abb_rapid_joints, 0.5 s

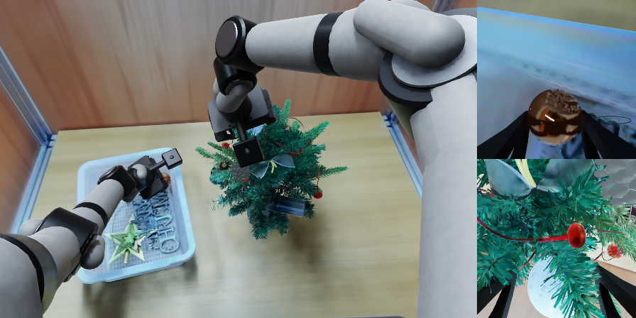R joints -104 13 -102 -71 -26 -40 -55, 486 -56 361, 32 -32 -89, -11 92 -37, 70. L joints -30 7 -20 -36 -27 5 -32, 592 182 39, 48 -26 -84, -82 -49 -31, 45. Camera -17 -12 882, 63 -3 -78, -3 -100 1
T_ROB_R: MoveAbsJ [-103.9,12.9,-101.7,-71.3,-26.2,-39.9,-55.1], vmax, fine, tool0;
T_ROB_R: g_MoveTo 69.9;
T_ROB_L: MoveAbsJ [-29.5,7.2,-20.2,-36.3,-27.5,4.7,-31.6], vmax, fine, tool0;
T_ROB_L: g_MoveTo 44.7;

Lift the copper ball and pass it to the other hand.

T_ROB_R: g_MoveTo 72.0;
T_ROB_L: MoveAbsJ [-29.3,7.0,-19.8,-36.0,-28.0,5.0,-31.8], vmax, fine, tool0;
T_ROB_L: g_MoveTo 37.2;
